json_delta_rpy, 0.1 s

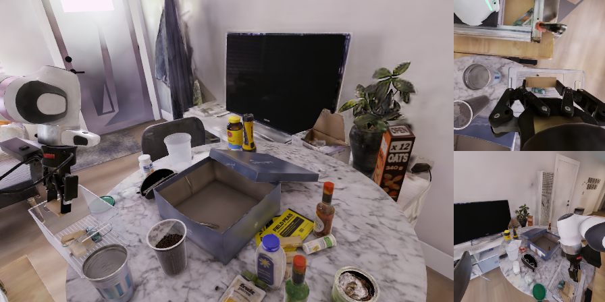R 246 259 175, -37 -6 -93, -9 100 -3, 75. Camera 160 -420 578, 66 59 -47, 64 -77 -7

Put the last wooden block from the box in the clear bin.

{"arm": {"position": {"x": -2.5, "y": 1.7, "z": -13.6}, "rotation": {"roll": 0.2, "pitch": -0.2, "yaw": -0.5}, "grip": 0.40}}
